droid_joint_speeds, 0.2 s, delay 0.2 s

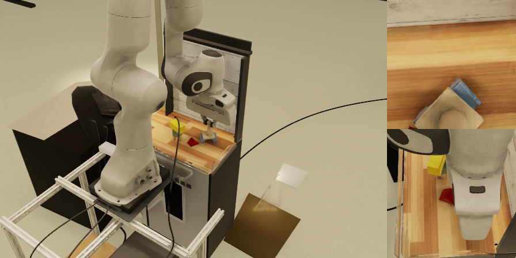R joints -7 10 -4 -167 13 176 24, 316 -81 90, 0 1 -100, -6 -100 -1, 19. Camera -634 -641 874, 67 45 -59, 55 -83 0

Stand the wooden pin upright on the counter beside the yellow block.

[0.44, 0.11, 0.26, 0.00, -0.09, 0.12, 0.43, 0.77]
